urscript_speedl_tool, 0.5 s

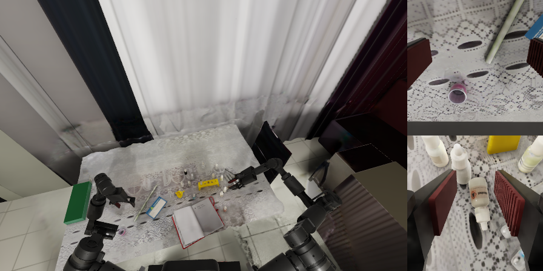R 166 1180 602, -64 77 1, 1 0 100, 37. L -526 1123 432, 2 100 0, 100 -2 5, 86. Camera 1244, -2 73 68, 100 3 0

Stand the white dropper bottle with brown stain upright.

speedl(in_tool([-0.037, 0.010, 0.043, 0.00, 0.00, 0.00]), a=5) # right
rq_move(138) # right
speedl(in_tool([0.000, 0.000, 0.000, 0.00, 0.00, 0.00]), a=5) # left
rq_move(0) # left
